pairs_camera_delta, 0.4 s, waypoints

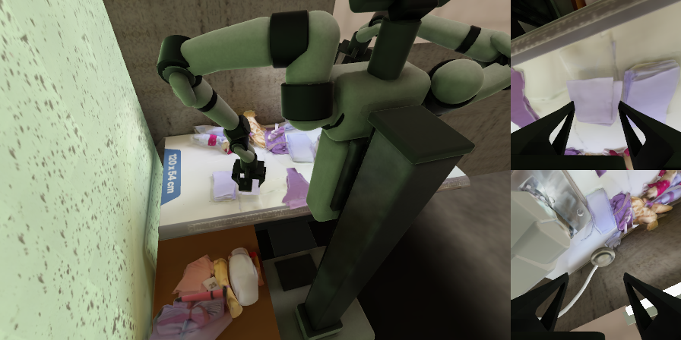R 311 -337 895, -10 50 86, -88 -44 15, 89. L -22 51 946, 0 71 70, -99 -8 7, 70. Camera 741, 0 -71 -70

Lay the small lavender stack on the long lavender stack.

L: position x=-59 y=-26 z=-5 rotation rx=-0.2 ry=-1.5 rz=-1.5 grip=-3
